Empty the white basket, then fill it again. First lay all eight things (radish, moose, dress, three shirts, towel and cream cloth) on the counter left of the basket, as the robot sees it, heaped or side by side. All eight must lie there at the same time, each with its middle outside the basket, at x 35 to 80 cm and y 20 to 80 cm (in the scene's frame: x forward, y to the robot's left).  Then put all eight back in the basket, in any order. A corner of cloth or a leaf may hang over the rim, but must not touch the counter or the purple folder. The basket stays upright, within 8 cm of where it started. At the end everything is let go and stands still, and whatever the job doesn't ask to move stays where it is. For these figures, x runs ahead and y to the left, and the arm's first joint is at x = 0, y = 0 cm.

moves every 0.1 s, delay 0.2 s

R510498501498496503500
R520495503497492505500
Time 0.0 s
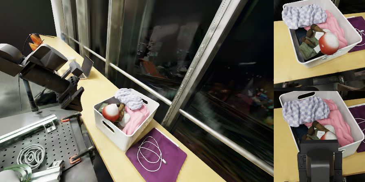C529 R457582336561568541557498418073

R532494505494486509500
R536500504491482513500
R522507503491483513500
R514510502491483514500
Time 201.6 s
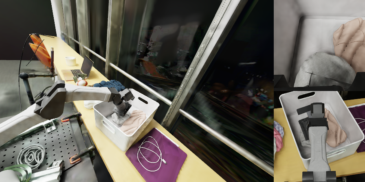C529 R503634381524582553587506452045

R500497500
R500497500
R500482501502500498500
R501466501504500497500
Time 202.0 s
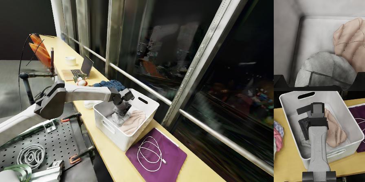C529 R503634381523582552587506452046

R501443501509500495500
R501421502513500493500
R501405505517499491500
R501427503514499494500
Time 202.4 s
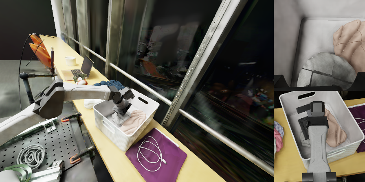C529 R502628381524581554587506452046

R501434501515500495500
R494444504513500497500
R487441509513500498500
R477450519510501498500
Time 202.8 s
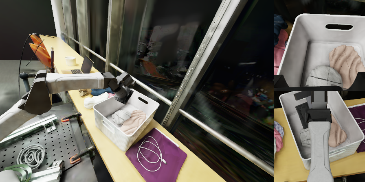C529 R503604383532570564588503453046

R469461528507501498500
R463472534504502499500
R470485528
R474495525
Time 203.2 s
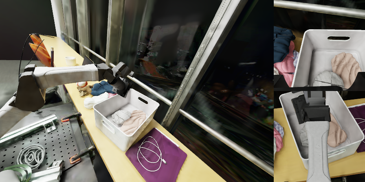C529 R499591387535564569587505451046

R477499522499505501500
R477498522499506500500
R482494518500506499500
R476495523501504499506
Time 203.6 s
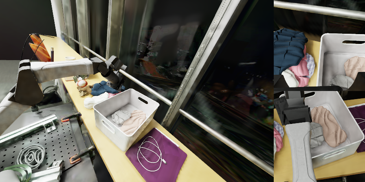C529 R488589397534564569587505452046

R474495525501505499506
R473496527501505498500
R479496521501505498500
R479497523502505498500
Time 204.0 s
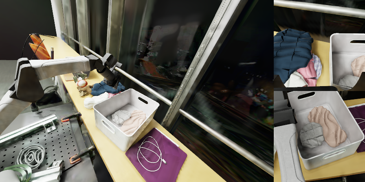C529 R480590405536566566586504449052

R479499525503505498500
R477501529503506498500
R485502522503505498500
R481504526503505498500
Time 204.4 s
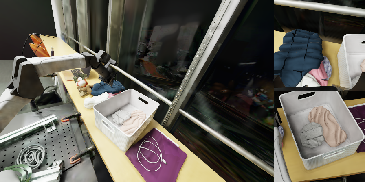C529 R470589413538566565585502448052

R481507528504505497500
R481509529504505497500
R483512527503504498500
R490515519502504499500
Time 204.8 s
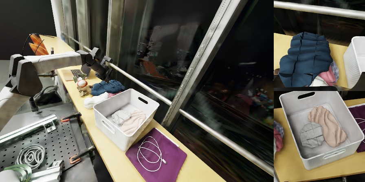C529 R462588420541563566584501446052

R495518516501504500500
R496518515501504500500
R497519514501504500500
R496519514
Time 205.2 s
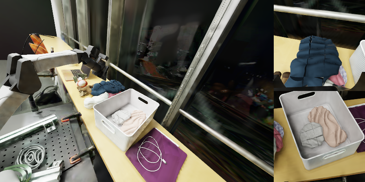C529 R456587425544560567584500445052

R494517515
R493517515501501500500
R494517514
R495514513
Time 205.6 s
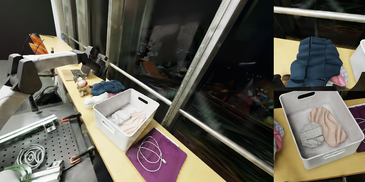C529 R455589427546559566582500443052

R497514512501502499500
R499515511
R500514509
R501515508
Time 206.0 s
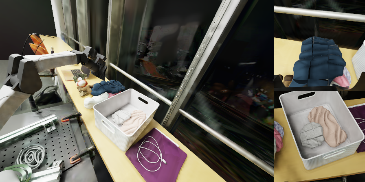C529 R453589429547558566582500442052

R502515507
R501516506
R501516507
R500515505
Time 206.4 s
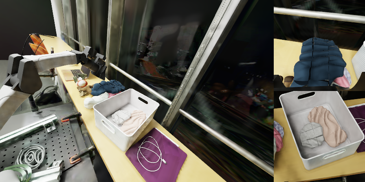C529 R453589430548558566581499442052

R499512503
R499508501
R499502501
hold
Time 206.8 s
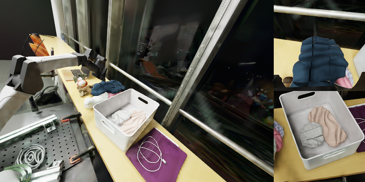C529 R453593431548558566581500441052

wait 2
R505511506502499501507
R511523513504498502507
R515535518505498502508
R517541522505497503500
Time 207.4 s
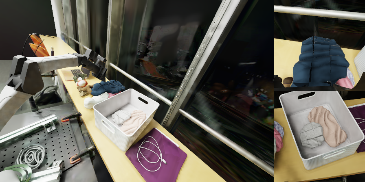C529 R453594432548557567581500442056

R519538519505498503500
R519529517505498502500
R517520515506498501500
R514514516506498501500
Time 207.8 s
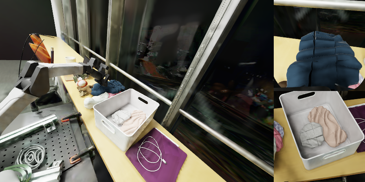C529 R457609438545558568582503443060

R512512516506498500500
R511512515506499500500
R512512513506499499500
R511504511505499499500
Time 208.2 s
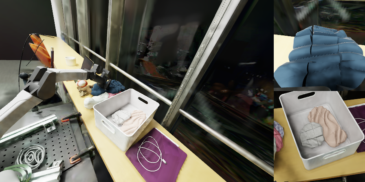C529 R459618441544557569582505444060

R510499508505499499500
R509493506504499499460
R507491504504499500460
R506491504503499500460
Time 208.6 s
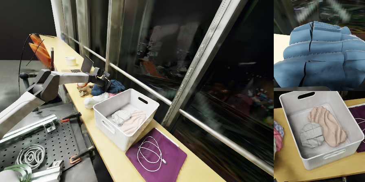C529 R461623444544556570582505443054

R505492504503499500472
R506493502502499500475
R505494501502499500476
R505494501502500500476
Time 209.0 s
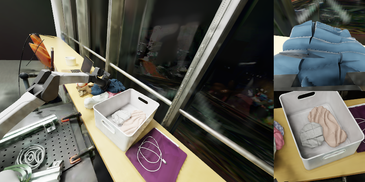C529 R461623444544555571583506444025

R504482498502500499490
R502469497503500498490
R500450494504500497490
R497431491506500496490
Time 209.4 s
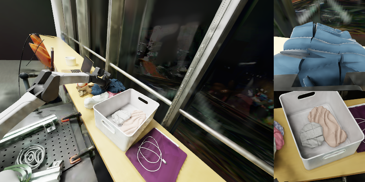C529 R462622445544554572583507444024

R496418490508500495490
R497422493509500495490
R497424494509500494490
R497445494506500496490
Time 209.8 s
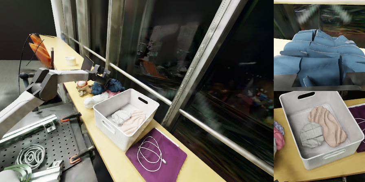C529 R461614443544553572583507444024

R497461494504500497490
R498468495503500497490
R498468495503500497490
R498467495504500497490
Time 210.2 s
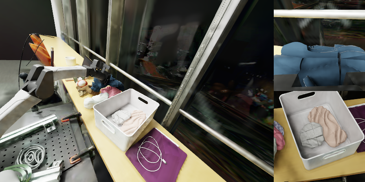C529 R461606443545549574583508444024

R498467496504500497490
R498468496504500497490
R499475497503500497490
R499487499
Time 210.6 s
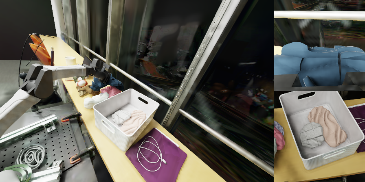C529 R461603442545548575583508445024

hold
R499511501
R500513501
R500512501
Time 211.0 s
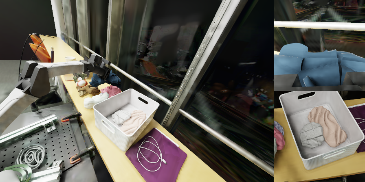C529 R461594442546544577583508445024

R500511501
R500510501
R500510501
R500509501
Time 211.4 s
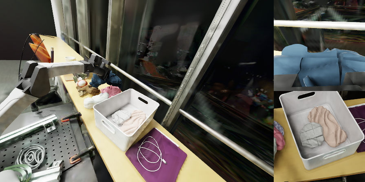C529 R461595442546545577583508445024

R501507501
R501506501
R501506502
R500504502
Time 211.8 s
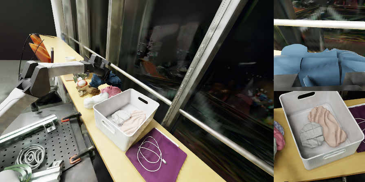C529 R461596441546545576583507445024

hold
R500496501
R500494500
R500494500
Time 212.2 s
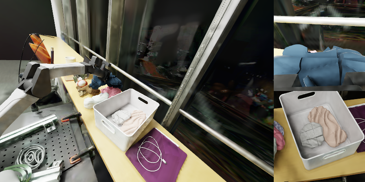C529 R461599442546547575583507445024

R500494500
R500494501
R504480495503500499490
R509467490504500498490
R513447484507499496490
R519427476509499493490
R517429478509499494490
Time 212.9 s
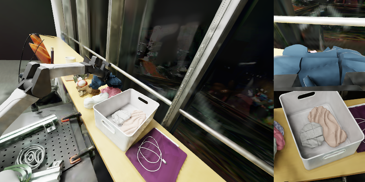C529 R462599441546547575583507445024

R518421473510499493490
R517423471510498493490
R522429464508497493490
R528431457507497494490
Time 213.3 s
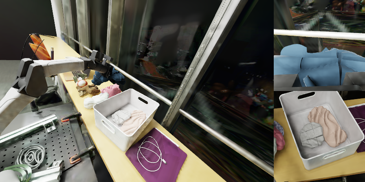C529 R469583436550539577582506444024

R529442454505497495490
R527454454503497496490
R522463458501497497490
R508473472500496499490
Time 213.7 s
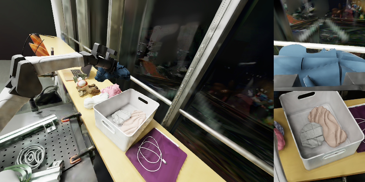C529 R480568424552532579582505443024

R506481473499495500490
R508483470499495500490
R513482464499495500490
R511480468500496499490
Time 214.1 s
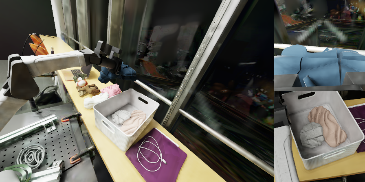C529 R487565415553532579582504443024

R514480465500497499490
R512481465500496499490
R513483464500495499490
R508481470501496498490
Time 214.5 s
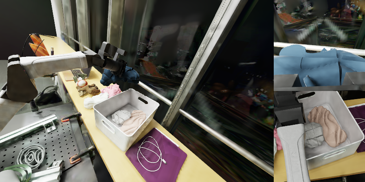C529 R495564406553533578582503443024

R509481468501496498490
R509482468501496498490
R512484465501495498490
R508486471500496499490
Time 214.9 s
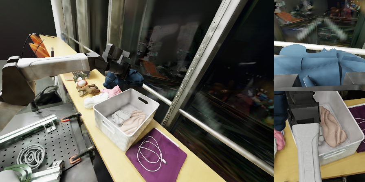C529 R502564397553534578582503443024

R509495471499496500490
R508504474497496501490
R508508476497495501490
R506522481494496504490
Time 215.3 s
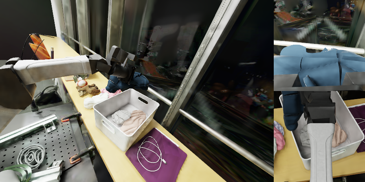C529 R509564387553534578582502443024

R505536486491496506490
R502542492491496508490
R499552498490496509490
R498555500489497510490
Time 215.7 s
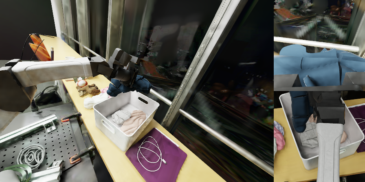C529 R513568381552538576583499444024

R497548499490497509490
R497551500490498509490
R497552499489499508490
R497546499490499507490
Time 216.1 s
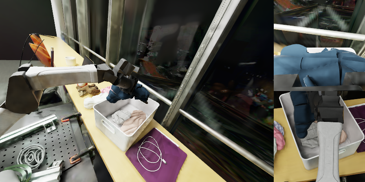C529 R513582381548548574584501445024

R497549500490499507490
R496555501489499508490
R495553501490499508490
R494554501490499508490
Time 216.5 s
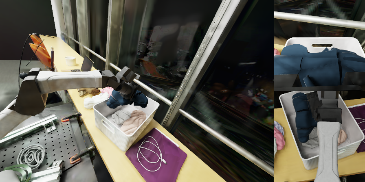C529 R514593381546556569584500445024

R494549500492499507490
R495545500493499506490
R495539500494499505490
R497533501496499504490
